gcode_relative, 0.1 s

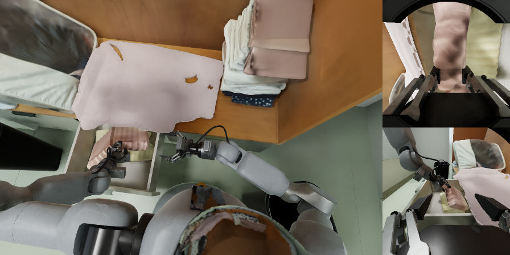R 285 208 421, 4 97 -23, 100 -4 0, 98. L 297 448 259, 69 7 -72, -72 4 -69, 38. Camera 111 51 1280, 30 4 -95, 13 -99 0

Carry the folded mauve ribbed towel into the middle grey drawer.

T1 G91 G1 X-0.4 Y0.6 Z0.3 A0.0 B0.0 C0.0 S98.4
T2 G91 G1 X-1.5 Y-0.4 Z-9.3 A-0.6 B-2.0 C-0.1 S35.1
